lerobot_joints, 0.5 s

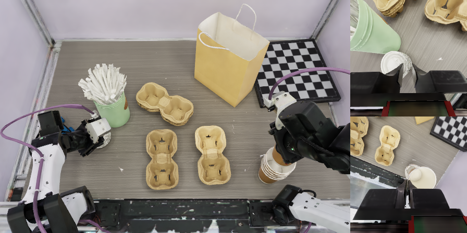R joints 44 48 76 -87 16 13, 118 -242 265, 55 16 -82, 43 -90 11, 4. L joints 18 57 29 -36 45 73, 230 280 83, 52 -57 -63, -84 -49 -24, 26. Camera -176 23 951, 49 0 -87, 0 -100 -1
{"right_j1.pos": 44.3, "right_j2.pos": 48.2, "right_j3.pos": 76.4, "right_j4.pos": -86.9, "right_j5.pos": 15.9, "right_j6.pos": 13.1, "right_grip.pos": 4, "left_j1.pos": 18.4, "left_j2.pos": 56.9, "left_j3.pos": 29.3, "left_j4.pos": -35.7, "left_j5.pos": 44.9, "left_j6.pos": 73.0, "left_grip.pos": 30}

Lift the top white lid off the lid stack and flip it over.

{"right_j1.pos": 44.5, "right_j2.pos": 50.2, "right_j3.pos": 81.4, "right_j4.pos": -90.0, "right_j5.pos": 16.0, "right_j6.pos": 13.2, "right_grip.pos": 1, "left_j1.pos": 18.4, "left_j2.pos": 56.9, "left_j3.pos": 29.3, "left_j4.pos": -35.7, "left_j5.pos": 44.9, "left_j6.pos": 73.0, "left_grip.pos": 30}
